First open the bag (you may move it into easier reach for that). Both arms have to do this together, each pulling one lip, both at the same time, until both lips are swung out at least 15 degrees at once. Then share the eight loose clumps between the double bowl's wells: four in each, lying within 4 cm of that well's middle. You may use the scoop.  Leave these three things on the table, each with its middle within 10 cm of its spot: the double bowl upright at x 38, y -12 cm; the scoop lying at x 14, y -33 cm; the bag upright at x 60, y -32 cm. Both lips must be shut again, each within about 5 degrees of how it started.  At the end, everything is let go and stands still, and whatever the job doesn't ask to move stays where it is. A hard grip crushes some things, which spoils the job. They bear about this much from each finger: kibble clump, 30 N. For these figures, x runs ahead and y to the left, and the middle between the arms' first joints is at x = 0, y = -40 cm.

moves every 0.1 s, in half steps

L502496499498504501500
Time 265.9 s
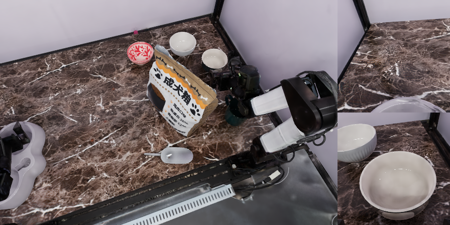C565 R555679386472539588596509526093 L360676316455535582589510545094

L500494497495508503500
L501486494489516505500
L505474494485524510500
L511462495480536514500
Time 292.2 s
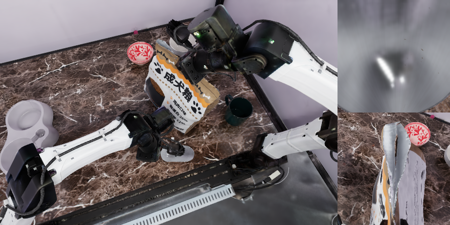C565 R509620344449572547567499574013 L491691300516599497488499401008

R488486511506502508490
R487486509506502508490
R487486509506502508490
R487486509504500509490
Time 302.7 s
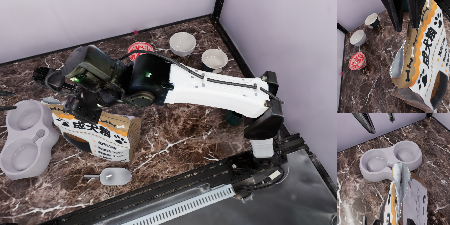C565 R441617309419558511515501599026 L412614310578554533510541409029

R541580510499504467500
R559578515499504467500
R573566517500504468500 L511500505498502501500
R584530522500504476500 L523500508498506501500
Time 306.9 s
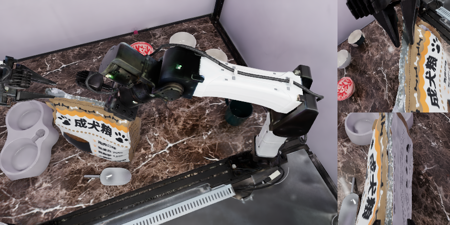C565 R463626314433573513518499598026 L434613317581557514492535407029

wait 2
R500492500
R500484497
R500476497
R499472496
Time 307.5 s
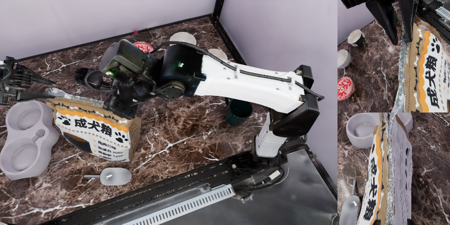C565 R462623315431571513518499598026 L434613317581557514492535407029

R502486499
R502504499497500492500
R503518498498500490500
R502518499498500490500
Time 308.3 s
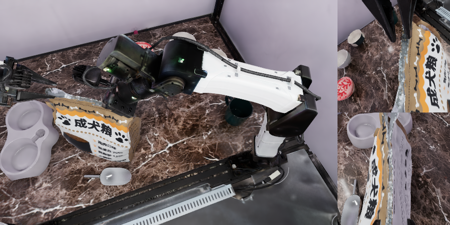C565 R462622315432573513518499598026 L434613317581557514492535407029

R502504499
hold
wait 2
R501498504 L505502497498504501500
R501498509 L508506494498506501500
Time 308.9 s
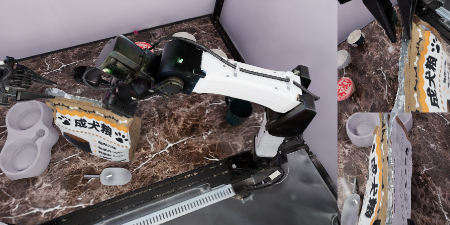C565 R463622315433573513518499598026 L434613317581557514491535407029

R504498512 L511510492497508502500
R504496512 L511512492497508502500
R504496517 L510516490495510503500
R505496518 L510518490495510503500
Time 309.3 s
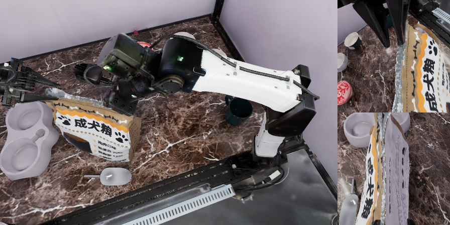C565 R463622316433573514520499598026 L436614316582557511488534407029

R504496512 L506514491495508503500
R503496505 L503510493497506502500
R501496502 L499506496
R501496502 L499504496
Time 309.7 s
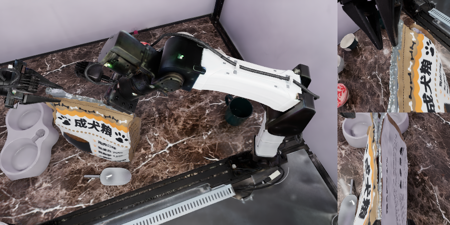C565 R463622317433573514520500598026 L437615315582557508486534407029

R503496500 L498504497
R503496500 L498504497
R501496502 L499504498
R503496500
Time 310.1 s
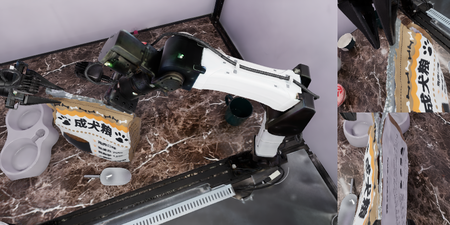C565 R463622317433573513518500598026 L437616315581558506485532406029

R503496500
R503496500 L500494500
R503496500 L498494501
hold
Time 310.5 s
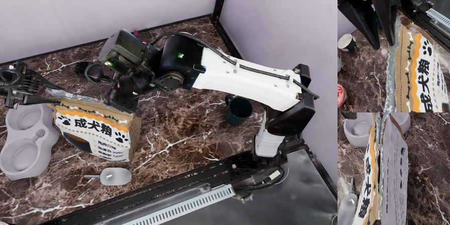C565 R463622317433573512518499598026 L437616315581558507485532407029

R503496500
hold
hold
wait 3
R503496505
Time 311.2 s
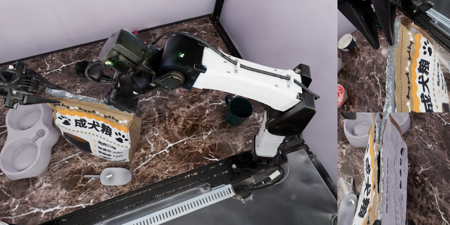C565 R463622318433573513518499598026 L437615315581558507485533407029

R502494510
R502496510
R501496509
R500496503
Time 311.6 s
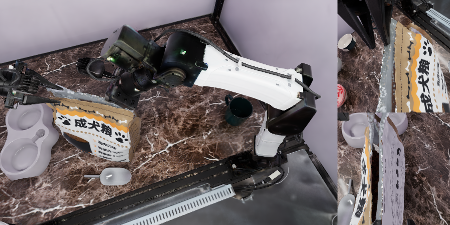C565 R464621319433573513519500598026 L437615315581558507485533407029

hold
hold
R498498497
R496498498
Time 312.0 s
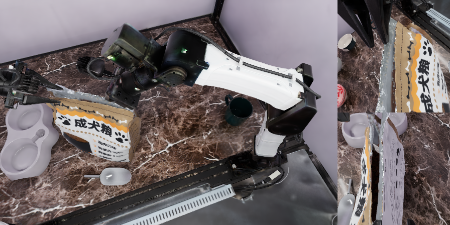C565 R464621319433573513519499598026 L437615315581558507485533407029

R496502498
R496504498
R496506498
R497508500
R497508500
R497508500
R497508500
R497508500
R497506500
R497506500
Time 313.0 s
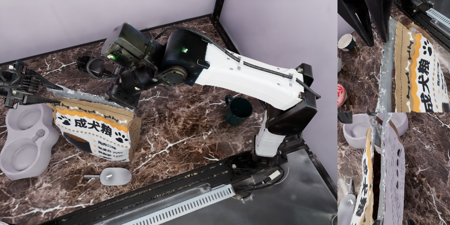C565 R464620319432573513518499598026 L437616315581558507485533407029

R497506500
hold
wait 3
L503508500495500503500
L506514501491500504500
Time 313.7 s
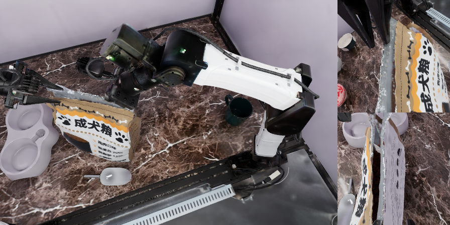C565 R464621319433573513518499598026 L437616315581558507484533407029

R500506500 L506522501487500506500
R500514500 L507530500483500507500
R500518500 L508532497483500507500
R500518500 L508532494485500506500
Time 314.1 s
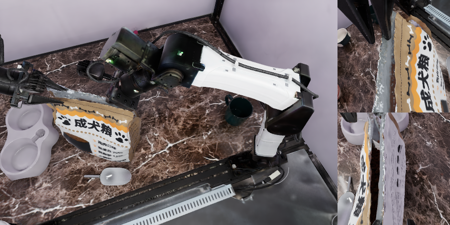C565 R464624319435575512518500598026 L437620316579561504484528405029

R500508500 L507528493486500505500
L506522491490500502500
R503490500500500507500 L506528491488500504500
R503482500500502507500 L505530494488500504500
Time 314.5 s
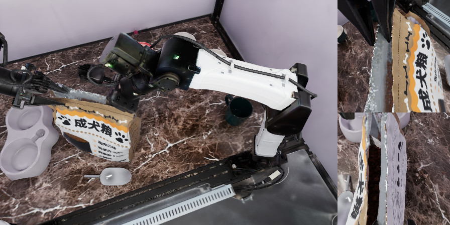C565 R463627319435575512518500598026 L437622316578562503484525405029

R504482499502502506500 L507530495490500502500
R504482499502500506500 L508530497490500502500
R506482501502500506500 L508528497490500502500
R504482502502502506500 L508522497492500503500
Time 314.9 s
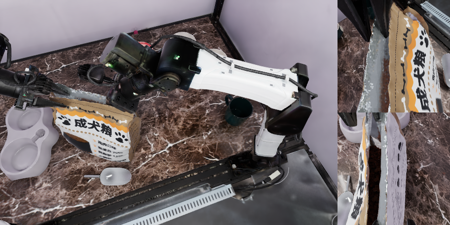C565 R463626319435575512518500598026 L437624316578563501484522404029

R504484499 L508518497494500502500
R502490499 L508518497494502502500
L508516497
R500506503 L508514497
